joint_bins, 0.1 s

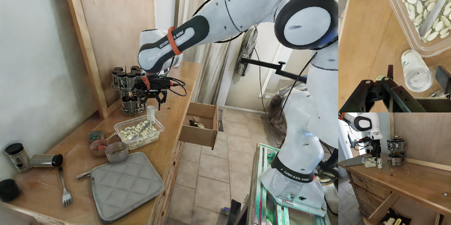R joints 40 23 -42 -108 17 123 48, 614 24 91, -2 1 -100, 82 57 -1, 64. Camera 234 599 505, 38 -76 -53, -88 -47 5

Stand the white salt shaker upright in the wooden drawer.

128 129 128 127 129 129 127 185
